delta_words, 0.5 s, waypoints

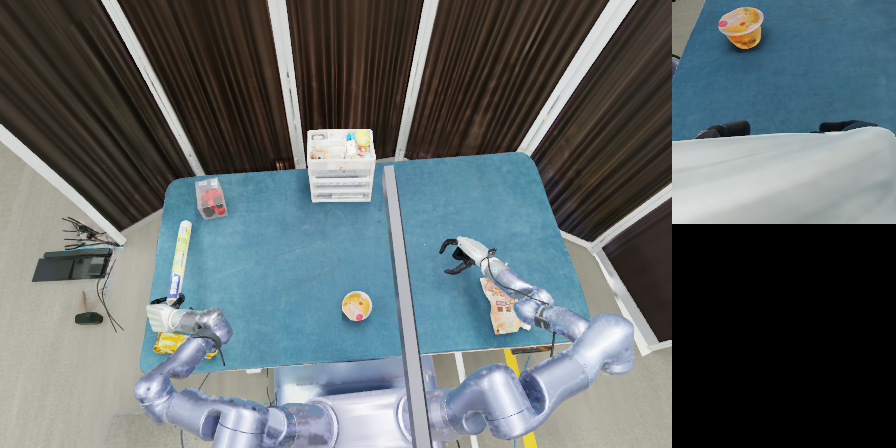R 315 1142 446, -77 63 -14, -8 12 99, 58, tips -4 87 124, -14 135 140, -22 84 85, -38 77 76, -54 79 68. L -506 1183 352, 1 58 81, -96 22 -14, 36, tips -6 90 117, 8 121 141, 19 82 84, 32 76 70, 49 80 63. Camera 1256, -1 89 45, 100 1 0

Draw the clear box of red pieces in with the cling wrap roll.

R right 0 open 7t500500500i500500500 L left 2 down 1 away 2 ccw 1 close 36t500500500i500500500
